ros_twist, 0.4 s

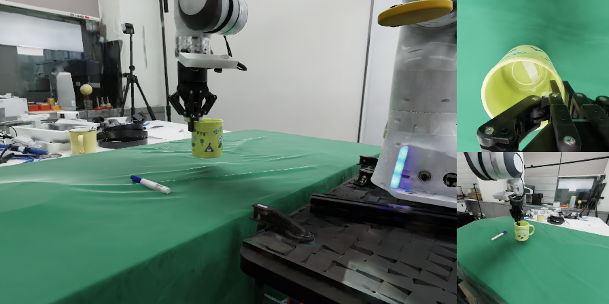R 493 101 126, -1 0 -100, 29 96 0, 6. Camera -111 648 236, 65 -73 -21, -75 -66 1

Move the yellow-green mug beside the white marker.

twist: {linear: {x: -0.014, y: 0.061, z: 0.010}, angular: {x: 0.00, y: 0.00, z: 0.66}}
gripper: {position: 0.000}
